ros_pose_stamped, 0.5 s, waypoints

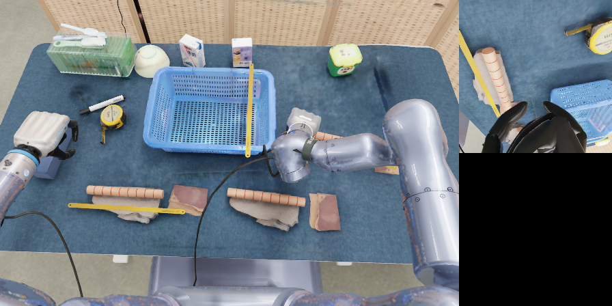R 469 -143 43, 10 57 -82, 92 -36 -13, 11, tips -26 100 105, -48 111 131, -46 76 90, -56 72 72, -63 75 50. L 387 385 160, 12 -44 -89, 98 -9 18, 18, tips 20 97 108, 46 114 133, 39 78 83, 46 78 64, 56 80 46. Camera 18 2 826, 46 1 -89, 0 -100 -2
right_pose: {position: {x: 0.4690, y: -0.1427, z: 0.0430}, orientation: {x: -0.798, y: -0.521, z: -0.209, w: 0.219}}
right_gripper: {position: 0.0107}
right_thumb: {thumb_x: -0.0259, thumb_y: 0.0997, thumb_z: 0.1045}
right_index: {index_x: -0.0482, index_y: 0.1112, index_z: 0.1310}
right_middle: {middle_x: -0.0458, middle_y: 0.0757, middle_z: 0.0898}
right_ring: {ring_x: -0.0560, ring_y: 0.0723, ring_z: 0.0721}
right_little: {little_x: -0.0634, little_y: 0.0746, little_z: 0.0505}
left_pose: {position: {x: 0.3866, y: 0.3849, z: 0.1597}, orientation: {x: 0.732, y: 0.639, z: -0.101, w: 0.212}}
left_gripper: {position: 0.0182}
left_thumb: {thumb_x: 0.0202, thumb_y: 0.0966, thumb_z: 0.1083}
left_index: {index_x: 0.0460, index_y: 0.1139, index_z: 0.1331}
left_middle: {middle_x: 0.0386, middle_y: 0.0784, middle_z: 0.0826}
left_ring: {ring_x: 0.0463, ring_y: 0.0784, ring_z: 0.0636}
left_little: {little_x: 0.0564, little_y: 0.0803, little_z: 0.0463}

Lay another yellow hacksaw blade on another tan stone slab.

right_pose: {position: {x: 0.4681, y: -0.1420, z: 0.0209}, orientation: {x: -0.792, y: -0.530, z: -0.206, w: 0.221}}
right_gripper: {position: 0.0000}
right_thumb: {thumb_x: -0.0259, thumb_y: 0.0997, thumb_z: 0.1046}
left_pose: {position: {x: 0.3864, y: 0.3850, z: 0.1594}, orientation: {x: 0.732, y: 0.640, z: -0.101, w: 0.212}}
left_gripper: {position: 0.0241}
left_thumb: {thumb_x: 0.0199, thumb_y: 0.0969, thumb_z: 0.1077}
left_index: {index_x: 0.0459, index_y: 0.1131, index_z: 0.1328}
